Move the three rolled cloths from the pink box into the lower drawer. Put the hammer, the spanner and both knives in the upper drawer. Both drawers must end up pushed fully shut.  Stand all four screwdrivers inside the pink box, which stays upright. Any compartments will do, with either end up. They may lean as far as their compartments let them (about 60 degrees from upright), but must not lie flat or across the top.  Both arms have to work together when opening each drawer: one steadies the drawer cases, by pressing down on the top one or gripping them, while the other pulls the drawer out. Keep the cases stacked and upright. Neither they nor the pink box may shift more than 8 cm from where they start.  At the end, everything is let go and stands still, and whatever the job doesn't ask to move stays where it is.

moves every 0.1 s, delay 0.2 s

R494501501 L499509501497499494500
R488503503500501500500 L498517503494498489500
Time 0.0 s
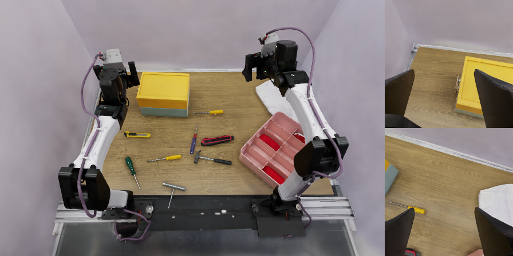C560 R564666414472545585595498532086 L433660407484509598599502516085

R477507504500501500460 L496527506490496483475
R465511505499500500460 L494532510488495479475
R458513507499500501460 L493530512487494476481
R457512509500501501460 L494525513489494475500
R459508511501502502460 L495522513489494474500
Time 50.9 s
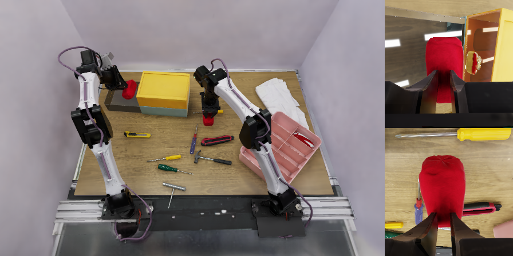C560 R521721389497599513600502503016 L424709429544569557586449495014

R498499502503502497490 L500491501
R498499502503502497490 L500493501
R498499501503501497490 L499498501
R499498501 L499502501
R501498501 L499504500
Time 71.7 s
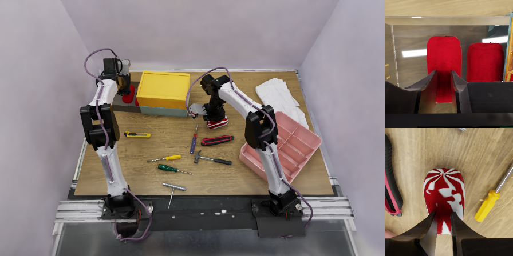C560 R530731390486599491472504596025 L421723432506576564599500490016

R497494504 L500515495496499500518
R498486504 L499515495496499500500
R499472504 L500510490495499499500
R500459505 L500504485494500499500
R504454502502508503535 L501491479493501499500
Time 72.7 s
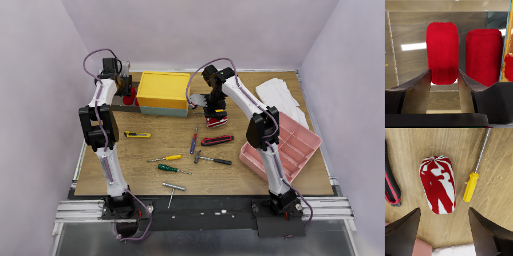C560 R531720393482598500483497598069 L421720427507580560599500489038

R515464497505526510500 L509461470498514499500
R519467495505529510500 L515466464496516498500
R521466497506531511500 L518465461497517498500
R522467497507531511500 L523466461498517498500
R522468497507531511500 L527469461498516498500
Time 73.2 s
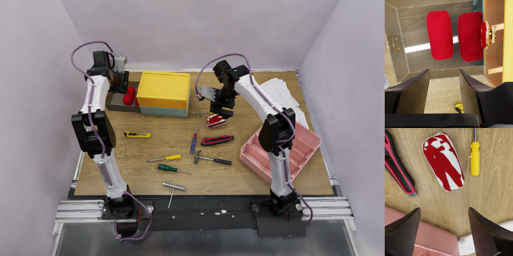C560 R538710390477597509511493599069 L422705419513579559598500478041

R523470497507531511500 L534480462496516498500
R525472498508532511500 L540491463495516498500
R527474498508532510500 L549500466493518498500
R528475498508532509500 L553505469493518498500
R529476499508531509500 L553505473494517498500
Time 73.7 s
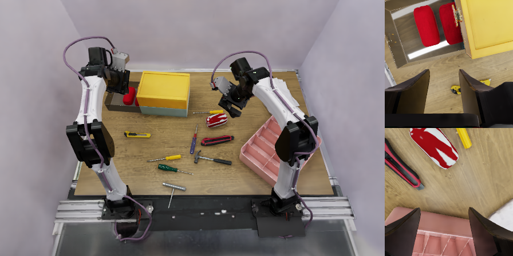C560 R548701387473593524545490589069 L429692409521578559594502465041

R530477499508531509500 L552506474495516498500
R531479498508531509500 L551507475496516498500
R531479498508531509500 L551508476496516498500
R531479498508531509500 L551508478497516498500
R531480498508531508500 L550508481497516498500
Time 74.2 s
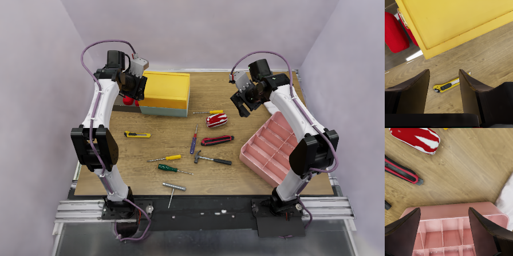C560 R559695384476589539573490567069 L447693401531580552586500449041

R532481498508531508500 L550508481498515498500
R532482498508531508500 L549507482499515498500
R533482498508531508500 L549507480499515498500
R534482498509530508500 L549505480500515498500
R531484498508528507500 L549505482500514498500
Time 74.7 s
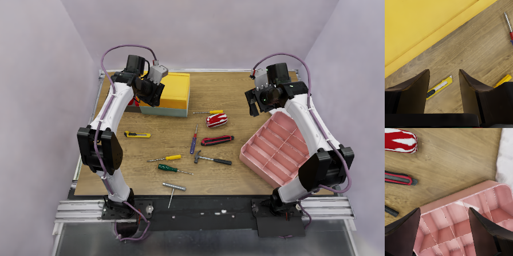C560 R571690380484584552592494538069 L465696395539581544576498435041

R528485499508525506500 L549506483500514498500
R522487501507520504500 L549507486500514498500
R518490502506516503500 L549510489499514498500
R513492503504511502500 L549515492499513499500
R509493504504508501500 L550519496498513499500
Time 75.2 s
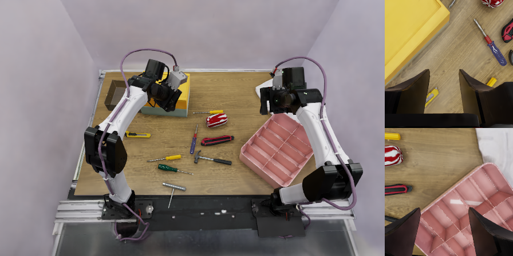C560 R581686377494580560599499511069 L482696390547580539564500423041

R506493505503506501500 L551521500498514499500
R505493505503505500500 L551520504498514499500
R505493505503504500500 L551518505499514498500
R505493505503504500500 L552517504500514498500
R505493504503503500500 L552519503499514498500
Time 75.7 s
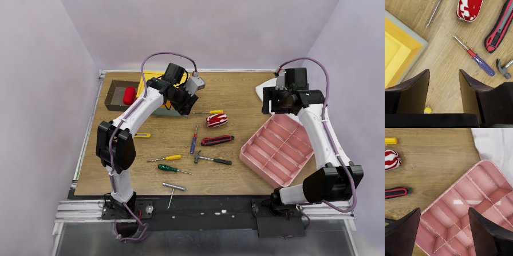C560 R582686377496580560600501506069 L499701388551580531553499415041

R503494504503503500500 L552521502499515498500
R502494504503501500500 L548522503499514498500
R500494503 L542522502499513498500
R500495501 L536520501499511499500
R499496501 L525515500499509499500
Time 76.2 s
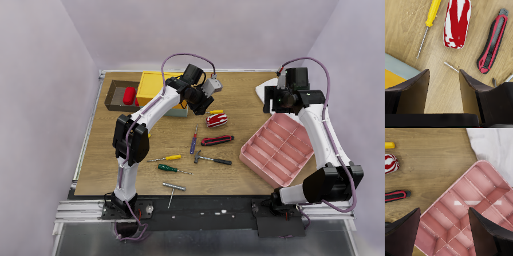C560 R583686378498579561600500503069 L516706391556579525541500409041

R500496500 L522514499499508499500
R500498501 L519515497498508499500
R500499500 L520516498498507499500
L520517497498507499500
L519517496497507499500
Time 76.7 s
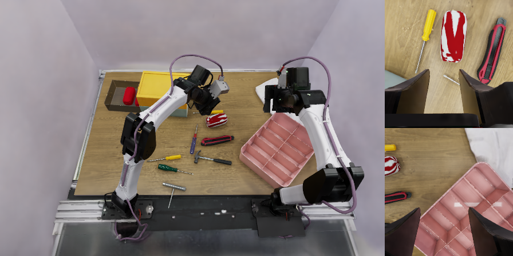C560 R584685378498578563600500502069 L522709393558578523535501406041

L517516496498507499500
L516516496498507499500
L514518495498506499500
L513517495497506499500
L512516495497505499500
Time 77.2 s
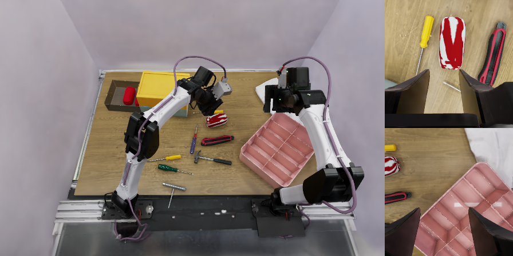C560 R584685378498578563600500502069 L525712393559578522533501406041

L510516494497505500500
L509514494497505500500
L509513494497505500500
L509513494497505500500
L508512494497504500500
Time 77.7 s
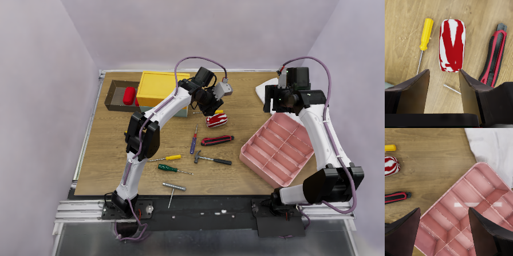C560 R584685378498578563600500502069 L526713393560578521532502405041

L506507495498503500500
L503500498
L500496500
L499497500
L497501499
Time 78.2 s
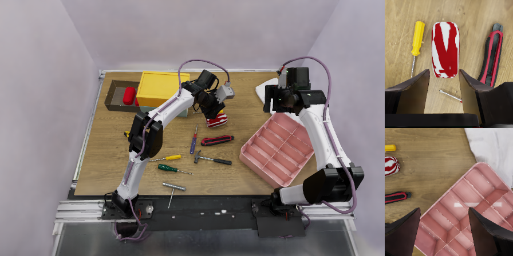C560 R584685378498578563600500502069 L529716392560578517528499404041

L497501499
L497501499
L497501499
L497501499
L497501499
L497501499
L498501500
L498501500
hold
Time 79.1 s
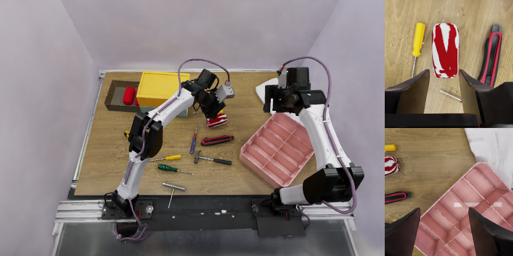C560 R584685378498578563600500503069 L529716392561578516527499404041

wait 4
L503505503
L508509505501499499500
L513518507
L517528508
L517534508
L516536505
L514530504
L514524504
L513521505501499499500
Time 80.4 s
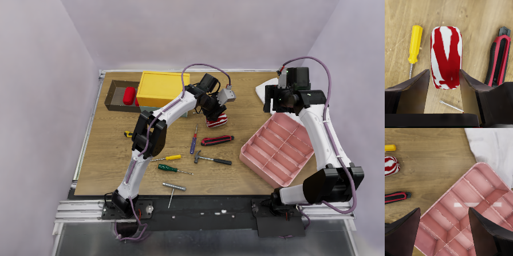C560 R584685378498578563600500503069 L531724393560578516527498404041

L512521503
L510518502
L508513502
L508509501
L508509501
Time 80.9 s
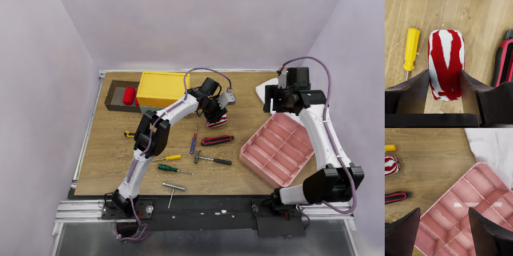C560 R584685378498578563600500503069 L533729393560578516527499404041

L507510500500499500460
L507511500500499501460
L505509498499499501472
L500508496497499503487
L498501495497499503487
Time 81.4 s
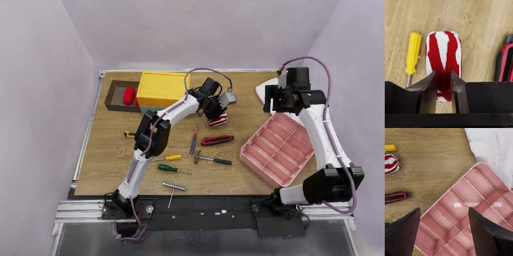C560 R584685378498578563600500503069 L534729394561577517527500404014

L497494495496499503488
R494504499498503500500 L498479496497498503490
R489507499497505500500 L498465499499497502490
R490507499497505501500 L499467500
R483511498496505501469 L493462499501495500490
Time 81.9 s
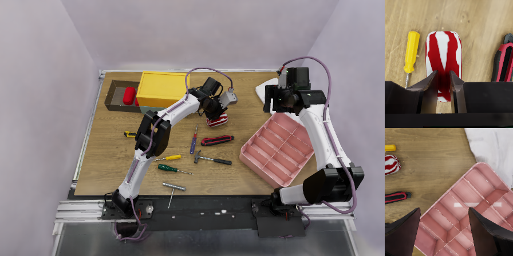C560 R583685378498578563600500502069 L534728393560578517528499404013

R479515498494505500469 L484459496501493500490
R476518497493505500477 L481452495502492500490
R471523497491505500500 L474440496505491498490
R470525497490507500500 L469432497506490497490
R476522498492507499500 L471441498506491497490
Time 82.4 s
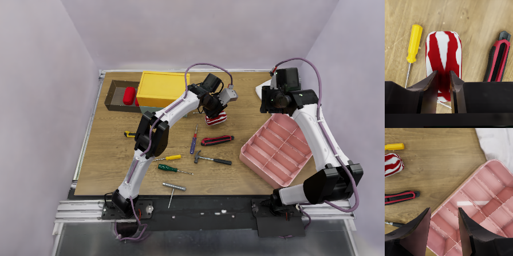C560 R576686378498579561600502501039 L532722393557580518533498406013

R473521498492507499500 L469446499505491498490
R471521498492507499500 L465453499504490499490
R464522498491507499500 L460456497503489500490
R460525497490507499500 L457453496503488500490
R461526495489508499500 L456448497505488499490
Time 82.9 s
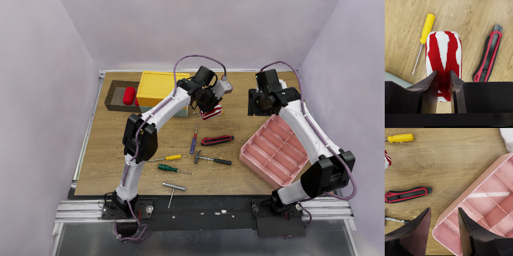C560 R564692377499584554600503498039 L524707391556579527541502409013

R462525494490509498500 L456448498505488499490
R463524494490509498500 L455452498505489499490
R462524494490508498500 L454456499504489500490
R463524494490508497500 L452461500504489500490
R463525494489508497500 L451464501504489500490
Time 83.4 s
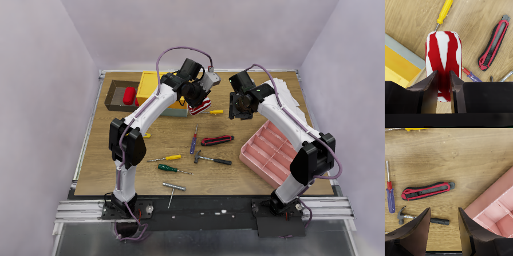C560 R547699376499589545600504495039 L510694391552578536552505415013

R463526493489508496500 L450466503504489500490
R464526492489508496500 L450468505504489500490
R465527490489508496500 L450472508505489501490
R465527490489507496500 L450475510505489501490
R465528490489507496500 L451478511505489501490
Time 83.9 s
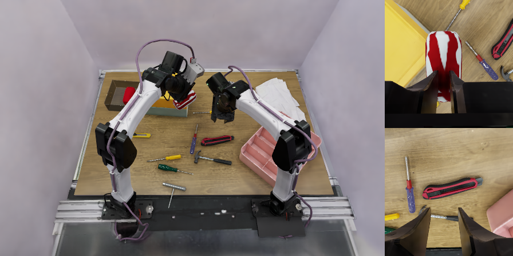C560 R530706376500593536599504490039 L494687394546577544563507422012

R464529490489506496500 L451480512505490501490
R464531490489506496500 L451482513505490502490
R464533489489505496500 L451484513505491503490
R469533490489504497500 L451482513505491503490
R475533490489504497500 L452481513505491503490
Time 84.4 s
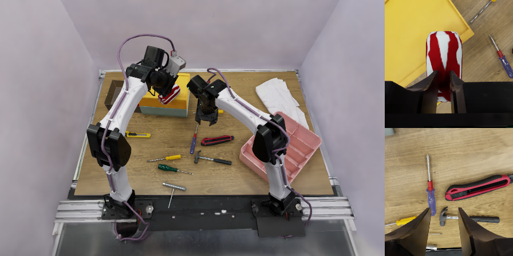C560 R515713377501596529599503485039 L477686401538577551573508433012

R487530489490504496500 L452479514505491503490
R495527490492503496500 L453477517506491503490
R500521488493502495500 L454479519506491503490
R501516488494502496500 L453485520504491504490
R501516489495501495500 L453493520502491504490
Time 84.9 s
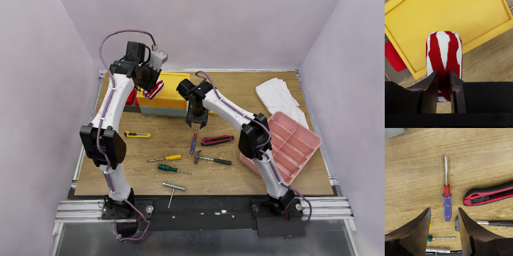C560 R506720378501597523598503482039 L460683407530576558582511443012

R501515489495501495500 L453495520502491504490
R502515489495501495500 L453498519502490504487
R502515489495501495500 L454498519503490504486
R501513490496501496500 L455500520503490504486
R501508493497500497500 L456501521503490504490
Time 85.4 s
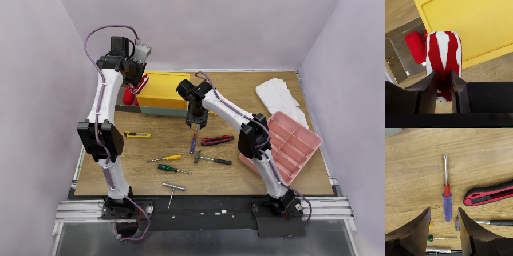C560 R506722377502598521598502481039 L444684414520577561588513455015

R502503497 L456503523504490504490
R502500500 L456504523504489504490
R502499501 L457505524505489503490
R501499502 L457504526506489503490
R501499502 L458505527506488503490
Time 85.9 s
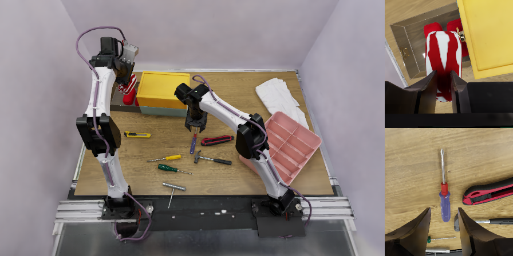C560 R506724375505598518598499481039 L430691420510579560593515466015

R501499502 L459506528506487503490
R501499502 L462507526506488503490
R501499502 L467506523506489503490
L471502519506490503490
L476498517507491503490
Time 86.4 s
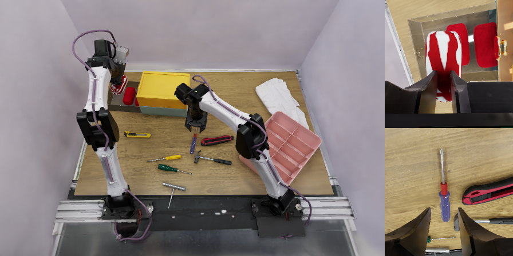C560 R506724375505598518598499481039 L417700427501580560596517477015

L480495515507492502490
L483494513507493502490
L485496511506494502490
L485499509505495502490
L487503507503495502490
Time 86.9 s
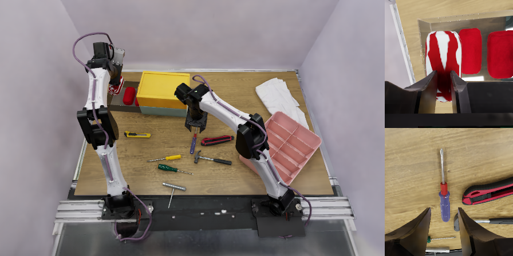C560 R506724375505598518598499481039 L412704431495579561597519484015

L488506505502496501490
L489506504502496501490
L490504504503496501490
L490501503503496501490
L490495504504497501490
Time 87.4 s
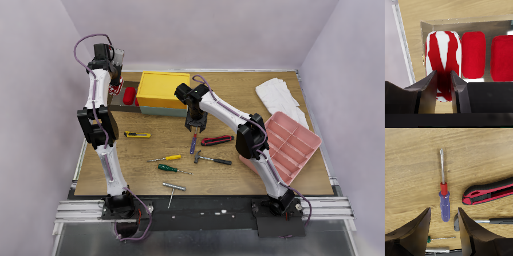C560 R506724375505598518598499481039 L411707432493578562597519486015

L491490505504497501490
L491489505504497501490
L491489504504497501490
L491490504504498501490
L493490504504499501490
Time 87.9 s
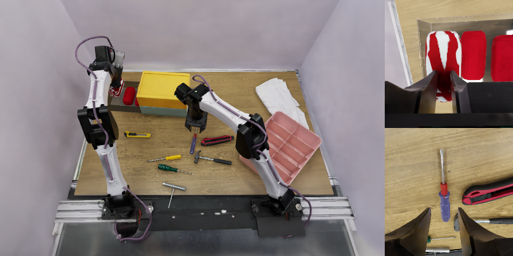C560 R506724375505598518598499481039 L411709432493579561597519487015

L497491503
L500492502
L502493501
L502494500
L501494500
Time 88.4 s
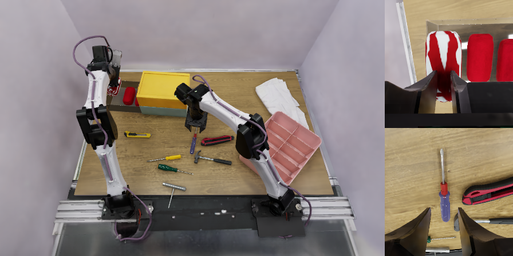C560 R506724375505598518598499481039 L408708433491577563597520490015

L501494500
L500494500
L501495500
L500495500
L500495500
L500495500
L500495500
L501495500
L500495500
L500496500
L500497500
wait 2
L500502499
